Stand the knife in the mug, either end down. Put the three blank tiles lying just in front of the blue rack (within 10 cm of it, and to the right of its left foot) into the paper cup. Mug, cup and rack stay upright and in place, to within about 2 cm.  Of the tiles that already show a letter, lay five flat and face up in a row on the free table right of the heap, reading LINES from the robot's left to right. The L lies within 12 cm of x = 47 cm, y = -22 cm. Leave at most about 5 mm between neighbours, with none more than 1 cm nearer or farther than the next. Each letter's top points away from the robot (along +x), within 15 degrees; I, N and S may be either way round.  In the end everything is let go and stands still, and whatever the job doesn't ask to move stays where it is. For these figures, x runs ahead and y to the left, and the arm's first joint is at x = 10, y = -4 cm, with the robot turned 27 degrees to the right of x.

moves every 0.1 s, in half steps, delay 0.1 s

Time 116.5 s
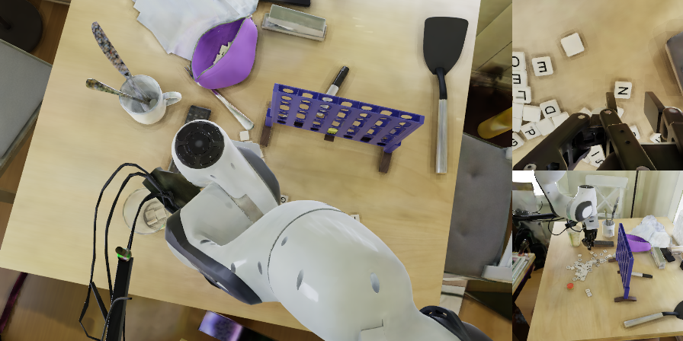C580 R478756290499600502429498570032e526608219

R498514499493510498500
R495508495493508498500
R492508492494508500500
R492508492494506500500
R494508493496504499500
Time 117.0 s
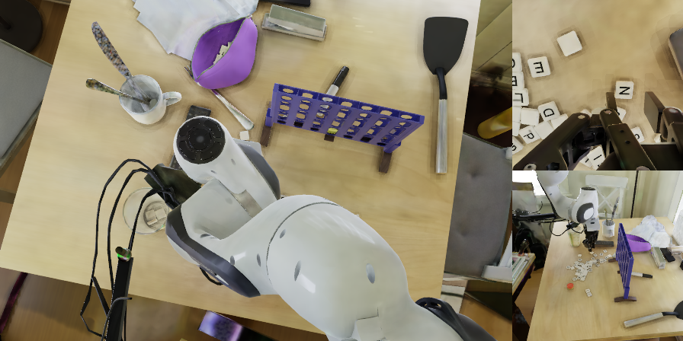C580 R478757290500600501431499572032e525610221

R497504497
hold
hold
hold
hold
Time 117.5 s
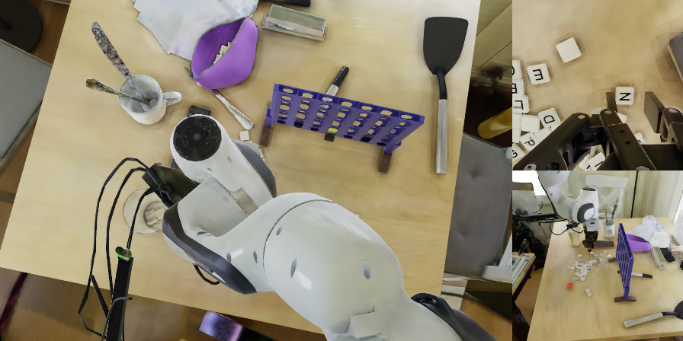C580 R478758290500600500432500573032e525611222

hold
R501508498500502500500
R501514498
R501520498
R502524499500504500500
R501520502
R497520505
R498520507
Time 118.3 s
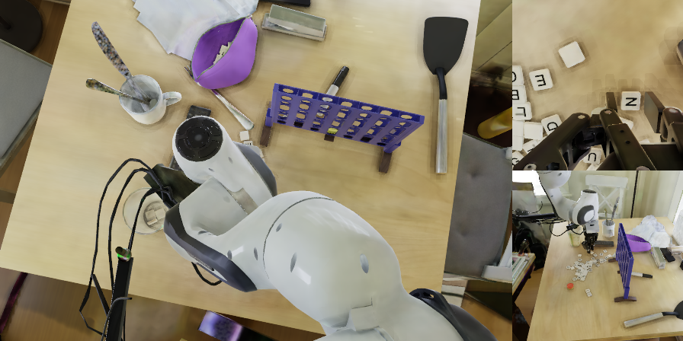C580 R478761289500600498433502575032e525612223

R498520507
R498516509
R498510509
R496506509506500500500
R496504509506500500500
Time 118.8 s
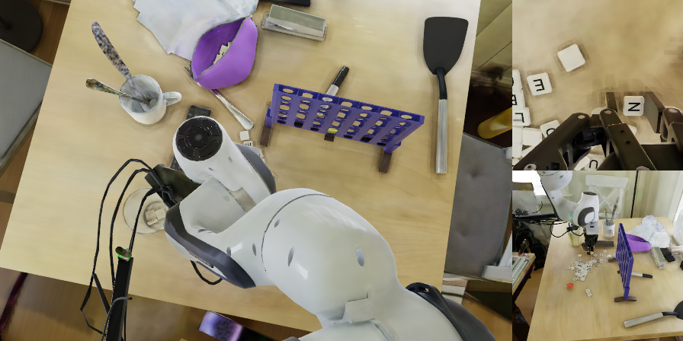C580 R478762288500600497434503575032e524613224

R496504509506498500500
R498504507506498500500
R499504504
hold
hold
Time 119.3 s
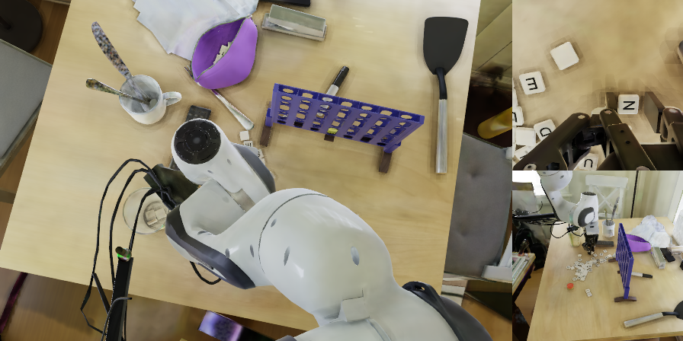C580 R478763290501600500434501575032e523614224

hold
hold
hold
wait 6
R502496499500500500467
R502496499500500500467
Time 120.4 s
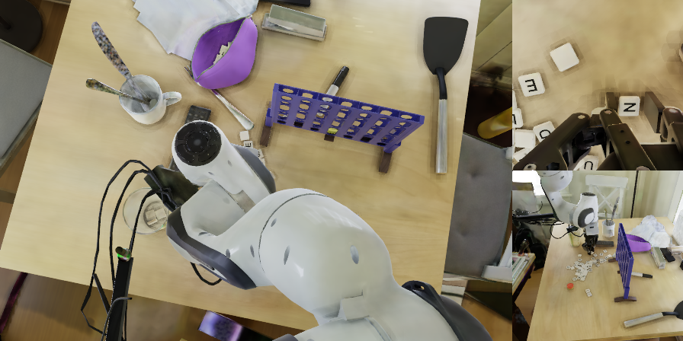C580 R478763290500600500433500575029e523614224

R502496499500500500471
R502496499500500500481
R502496499500500500482
R502496499500500500482
R502496499500500500482
R502496499
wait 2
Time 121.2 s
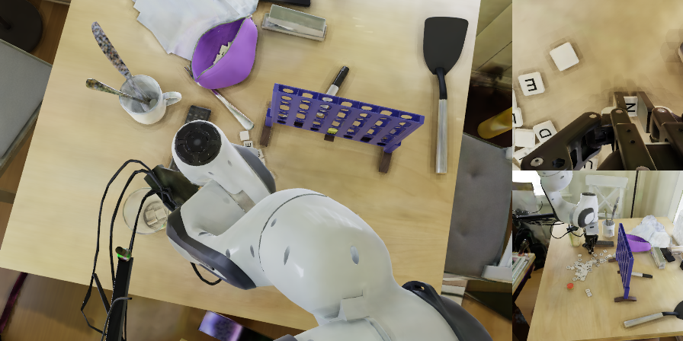C580 R478763290500600500433500575017e523614224

hold
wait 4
R500468500
R502438499498498501490
R531426491498472501490
R562426478498446499490
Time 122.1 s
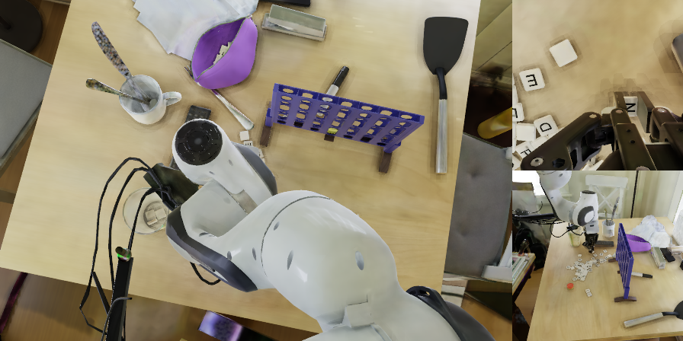C580 R479756291500600502429499571017e527610220

R596450465496420499490
R615472458495406497490
R623488455495396497490
R619496458498392499490
R614496462498388499490
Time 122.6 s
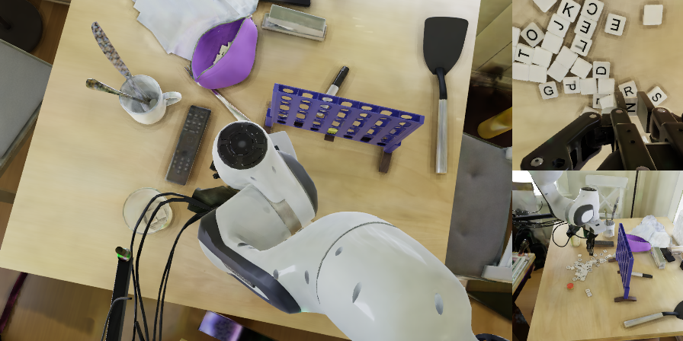C580 R498752285500600500404500528017e537604213

R611494465500388500490
R610492469501388502490
R608490472502388501490e550484455
R609490476502388501490e547484454
R608488478504388501490
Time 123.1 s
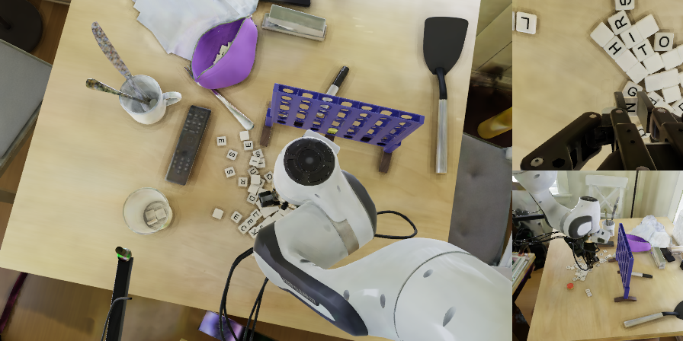C580 R521753278500600498408499461017e549602206

R607488481504388501490
R609488480505388503490
R609488482505388503490
R612488483505388503490
R608494486505390503490
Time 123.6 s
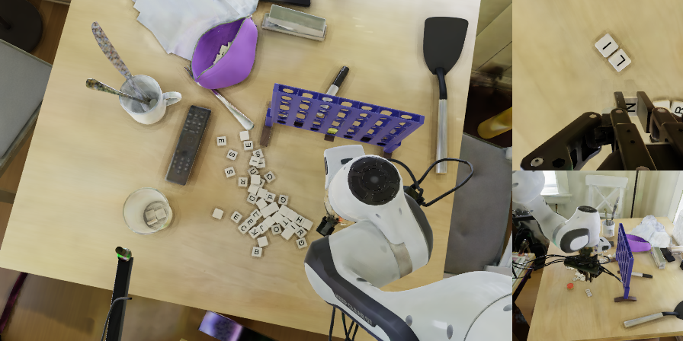C580 R543753271500600498453498412017e559601198

R604498487505392503490
R578510495503414503490
R551520504503434503490
R519532515503458503490e535532513
R502542522503474503490
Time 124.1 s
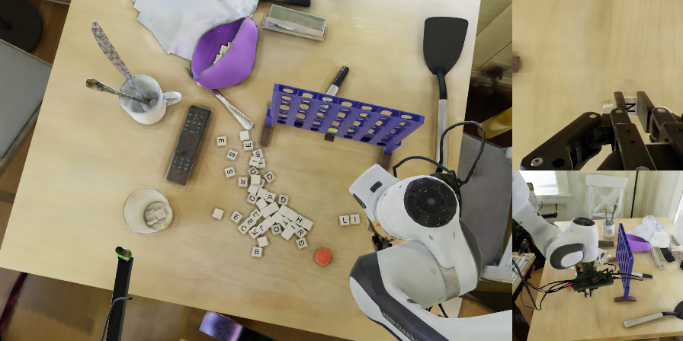C580 R559755265501600498502498400017e566603192

R498538530505486503490
R497534534505490503490
R498528538505494503490
R500526537507496502490
R501522539507498502490
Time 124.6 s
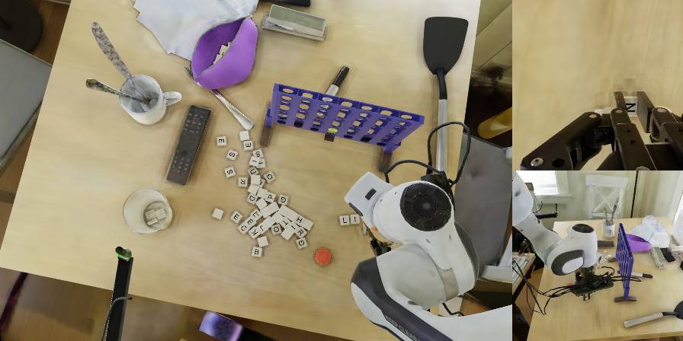C580 R558759264500600497506497400017e569605193

R500518537507498502490
R500516535
R500514535
R500514535
R500514535
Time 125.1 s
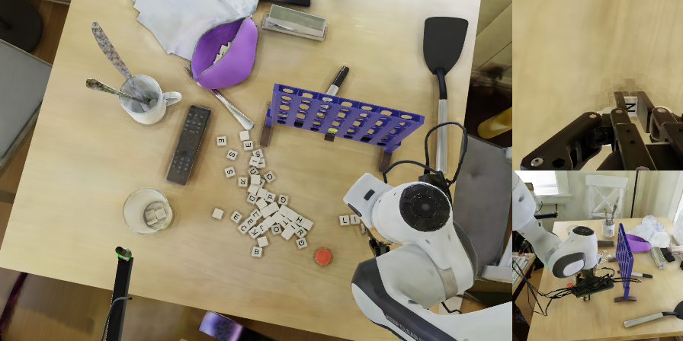C580 R557761265500600498507498400017e570607195

R501514535
R501512535
R501510535
R501508535
R503508534
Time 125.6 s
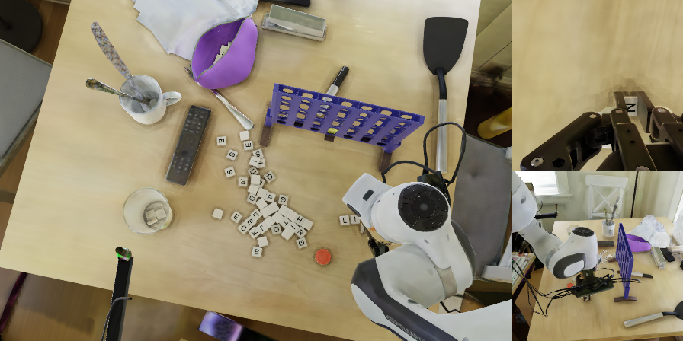C580 R557762266500600499507499400017e570608196

R502508529
R502506520
R499504511
hold
hold
